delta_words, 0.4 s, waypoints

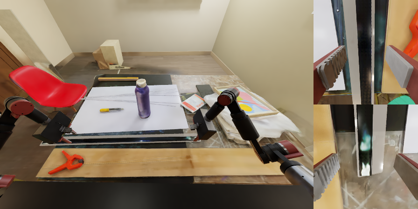R 226 590 310, -17 98 0, -1 0 100, 69. L -501 588 288, 17 98 -1, 1 -1 -100, 49. Base. Head 0 47. Camera 659, 0 73 68, 100 0 0

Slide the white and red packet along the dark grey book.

R left 1 up 2 away 1 tipaway 0 open 1 L up 6 open 1 B500500500 E500499
